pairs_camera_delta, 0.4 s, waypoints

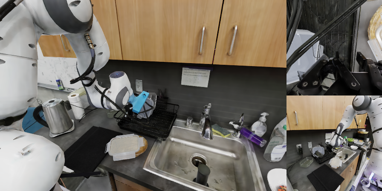R -57 133 878, 19 68 71, -42 71 -56, 46. Camera 808, -6 -89 -46

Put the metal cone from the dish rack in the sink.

position x=-41 y=-58 z=+46 rotation rx=+13.0 ry=+13.7 rz=+25.2 grip=+43
